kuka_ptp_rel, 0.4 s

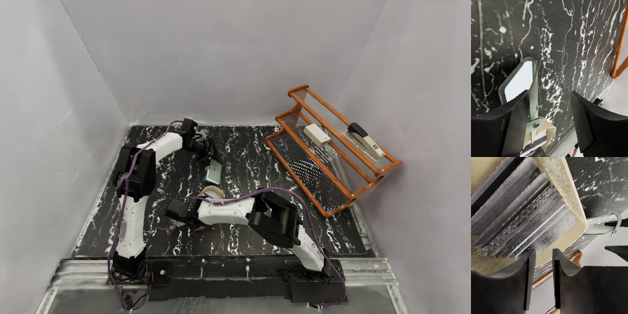R joints 72 126 91 -40 34 -47, 247 76 52, 60 4 -80, 73 40 56, 21. L joints -16 131 101 -34 36 -30, 446 57 69, 19 -66 -72, 4 -73 68, 49. Camera -110 -20 812, 62 -2 -79, -1 -100 1

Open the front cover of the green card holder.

R: PTP_REL {A1 -0.02, A2 -0.10, A3 -0.24, A4 -0.05, A5 -0.09, A6 0.47}
R: GRIP(21.4)
L: PTP_REL {A1 -5.70, A2 2.10, A3 0.20, A4 4.22, A5 -7.64, A6 -3.08}
L: GRIP(48.5)
